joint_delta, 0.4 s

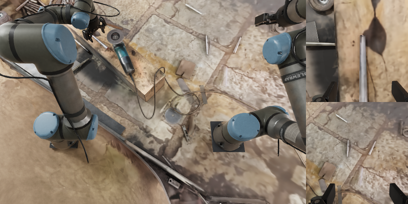R joints -73 -53 -111 -79 83 15, 367 -488 551, 48 0 -88, 0 -100 0, 88. L joints -89 -112 -103 -57 90 -47, 576 300 191, -1 0 -100, 74 -67 -1, 88. Camera -222 -30 1213, 36 0 -93, 1 -100 1

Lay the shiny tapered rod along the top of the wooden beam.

L505547564390501505499
